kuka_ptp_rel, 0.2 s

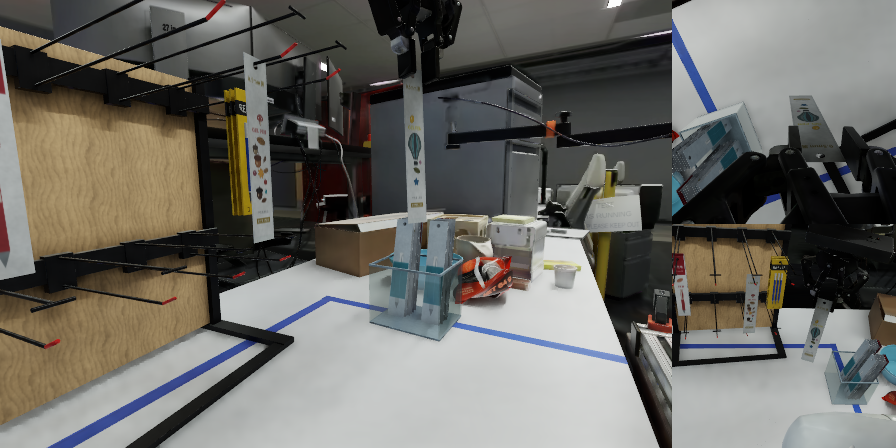R joints -8 -39 4 -142 5 100 17, 333 -4 390, -7 5 -100, 39 92 2, 33. Camera 191 398 267, 54 -83 -13, -84 -54 -2

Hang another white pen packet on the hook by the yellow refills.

PTP_REL {A1 3.18, A2 -0.41, A3 1.00, A4 0.04, A5 0.23, A6 0.64, A7 -4.24}
GRIP(0.1)
